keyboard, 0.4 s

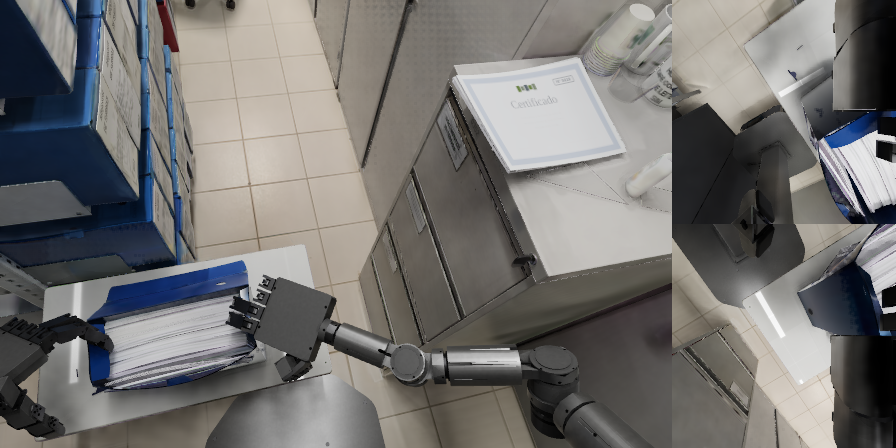R -3 913 180, 26 96 3, 39 -8 -92, 138, tips -103 -8 162, -192 -153 128, -169 -176 127, -51 -80 43, -35 -101 41. L -423 890 61, 31 82 -47, -21 55 81, 139, tips -106 18 158, -183 166 130, -157 185 124, -47 84 40, -29 104 40. Camera 1191, 9 89 45, 99 -11 0

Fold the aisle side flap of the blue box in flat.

R> d18 r43 s3 x1 index -1 -1 2 middle -3 -4 4 L> a20 r39 x1 middle -3 4 4
